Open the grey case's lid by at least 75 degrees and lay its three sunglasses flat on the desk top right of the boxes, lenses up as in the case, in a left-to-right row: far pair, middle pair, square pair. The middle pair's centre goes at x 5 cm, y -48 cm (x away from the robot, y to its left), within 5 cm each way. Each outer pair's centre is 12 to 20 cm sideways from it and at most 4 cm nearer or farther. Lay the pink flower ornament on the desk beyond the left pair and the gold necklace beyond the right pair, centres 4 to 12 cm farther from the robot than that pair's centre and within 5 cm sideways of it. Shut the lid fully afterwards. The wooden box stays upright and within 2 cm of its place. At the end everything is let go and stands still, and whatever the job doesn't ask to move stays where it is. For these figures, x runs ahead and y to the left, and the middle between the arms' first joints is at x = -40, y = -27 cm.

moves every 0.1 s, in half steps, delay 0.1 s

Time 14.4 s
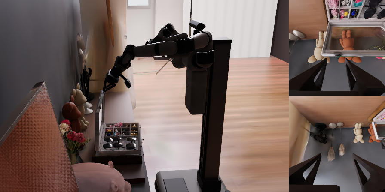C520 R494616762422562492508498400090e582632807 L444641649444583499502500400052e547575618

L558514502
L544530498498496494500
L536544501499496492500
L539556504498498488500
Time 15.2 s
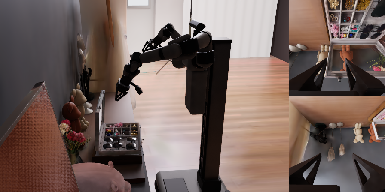C520 R494616762422562492508498400090e582632807 L459659651458591498504500400052e550577616

L499550509501500483500
L499560504500500479500
L499574504499500477500
L505558509500500481500
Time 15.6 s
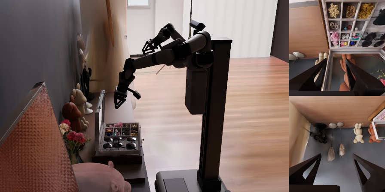C520 R494616762422562492508498400090e582632807 L459670651471596498504499400052e541583619

L501542508501500485500
L497536505500500487500
L497536505501500489500
L502534506501500489500
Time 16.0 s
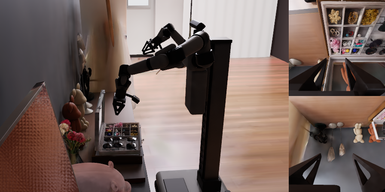C520 R494616762422562492508498400090e582632807 L459679652481598499504500400052e535589622

L499524503499500492500
L499518503500500494500
L499516503498500494500
L500514500
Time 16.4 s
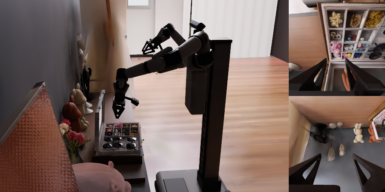C520 R494616762422562492508498400090e582632807 L460684653487599499504500400052e531592624

L498512501499500496500
L498510501
L498510501499500496500
L500510500
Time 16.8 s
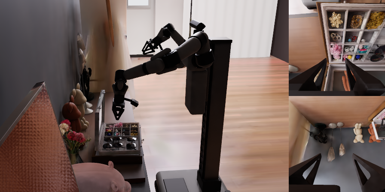C520 R494616762422562492508498400090e582632807 L460686653490599499504500400052e530594625

L500506500
L499504498
L497502497
hold
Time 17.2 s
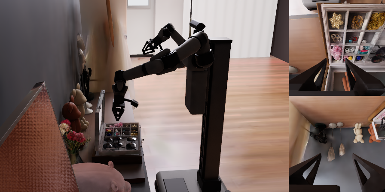C520 R494616762422562492508498400090e582632807 L460687653490600499504500400052e529595626

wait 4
L501504497
L502508499
L503510501502502499500
L502508499
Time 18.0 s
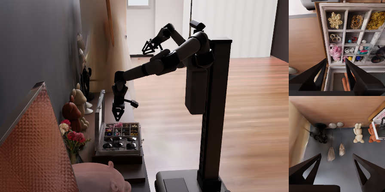C520 R494616762422562492508498400090e582632807 L460688652491600498504499400052e529595626

L501508502
L503508503
L503510503
L503510503
